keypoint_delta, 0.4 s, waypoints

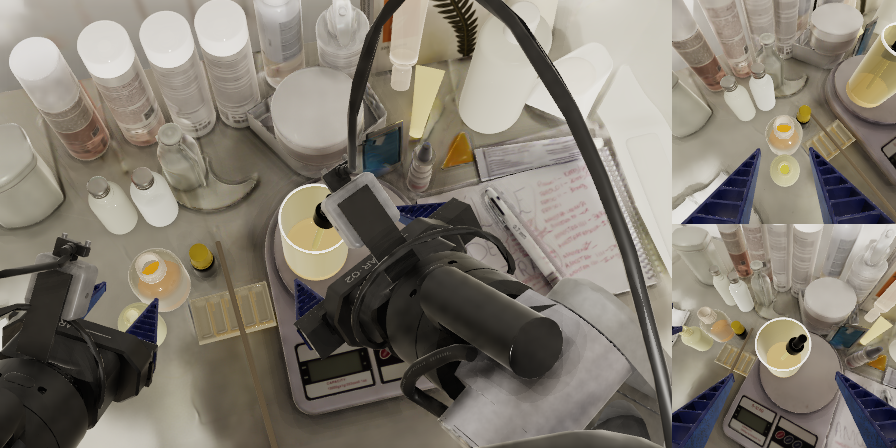R 11 727 222, -44 71 55, 78 0 63, 103. L -191 772 189, 24 64 73, 95 -1 -30, 50. Camera 885, 0 95 32, 100 0 0

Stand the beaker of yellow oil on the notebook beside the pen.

R481530522506500505495501494 L500500500504500499496500501
